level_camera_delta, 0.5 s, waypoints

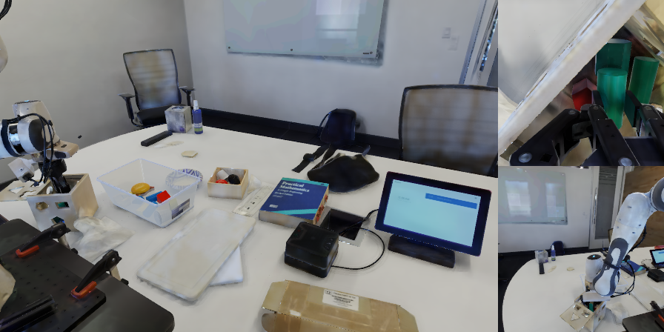R -633 566 882, 3 100 0, -70 2 71, 28. Camera 642, -1 45 89, 100 3 0

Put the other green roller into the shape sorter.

R495501501500501503513
